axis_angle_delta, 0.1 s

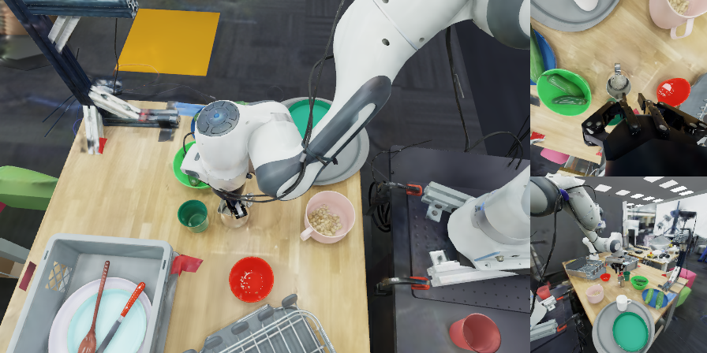R 603 28 134, 1 4 -100, -55 83 3, 32. Camera 480 323 909, 6 -45 -89, -99 -14 0

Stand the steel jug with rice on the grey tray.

position: -0.2 0.2 0.0; rotation: -0.29 0.91 -0.29 1.8; gripper: 3.2
